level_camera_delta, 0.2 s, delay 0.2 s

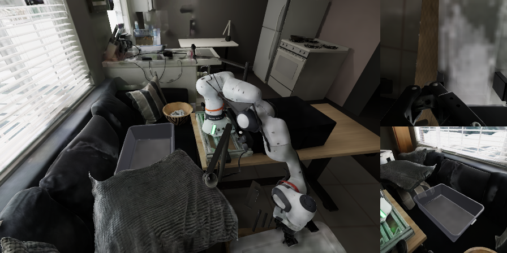R 482 1027 421, -2 100 3, 20 4 -98, 64. Camera 1078, 0 59 81, 100 0 0

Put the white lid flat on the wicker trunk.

R499535499496503498460
